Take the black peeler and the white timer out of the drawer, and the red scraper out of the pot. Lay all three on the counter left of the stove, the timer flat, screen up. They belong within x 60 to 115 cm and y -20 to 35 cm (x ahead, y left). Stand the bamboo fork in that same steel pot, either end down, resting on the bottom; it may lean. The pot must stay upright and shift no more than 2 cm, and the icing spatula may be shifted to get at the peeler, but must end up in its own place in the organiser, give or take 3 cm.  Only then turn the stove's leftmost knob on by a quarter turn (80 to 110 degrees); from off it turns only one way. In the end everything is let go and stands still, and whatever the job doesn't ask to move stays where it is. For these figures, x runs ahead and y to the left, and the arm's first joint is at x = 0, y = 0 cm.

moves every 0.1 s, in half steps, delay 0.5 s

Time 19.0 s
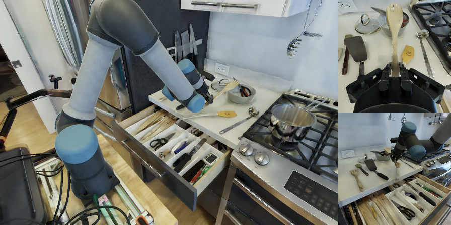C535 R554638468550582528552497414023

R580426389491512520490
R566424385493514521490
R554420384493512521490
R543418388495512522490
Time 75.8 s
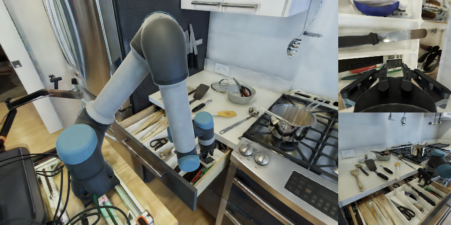C535 R543687408517597516572476565041

R506490501494500504530
R508492501501500498519
R508492501501500498507
R507494503
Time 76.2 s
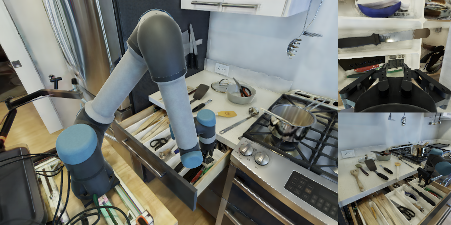C535 R542686407511599510574485566049

R507492503
R505494502
R504496500
hold
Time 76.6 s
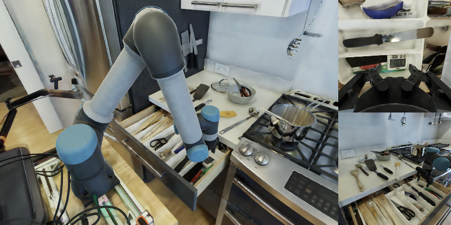C535 R542686407505600505575493566085

hold
hold
hold
R501510503
